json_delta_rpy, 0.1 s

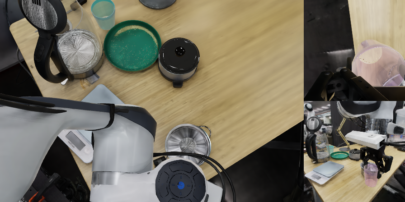R 393 -375 101, 2 1 -100, 41 91 1, 74. Camera 339 -367 861, 24 22 -94, 68 -73 0

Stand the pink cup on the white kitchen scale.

{"arm": {"position": {"x": -0.1, "y": 0.1, "z": -0.5}, "grip": 0.38}}
